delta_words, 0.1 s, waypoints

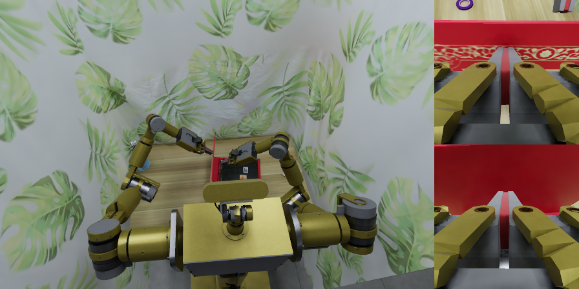R 9 1057 623, -69 72 10, 14 0 99, 0. L -67 1062 692, 70 71 -4, -6 0 -100, 0. Camera 1306, -2 82 57, 100 3 0

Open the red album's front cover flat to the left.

R right 26 down 4 cw 1 L left 26 down 4 away 2 tipleft 2
